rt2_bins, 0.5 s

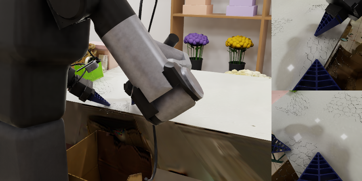R 374 -42 13, 30 69 -66, 80 -56 -22, 0. L 315 26 11, 57 -64 -52, -75 -66 0, 0. Camera -507 -697 400, 77 56 -30, 59 -81 0

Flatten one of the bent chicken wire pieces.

0 129 125 127 129 128 128 255 127 129 133 127 128 129 255
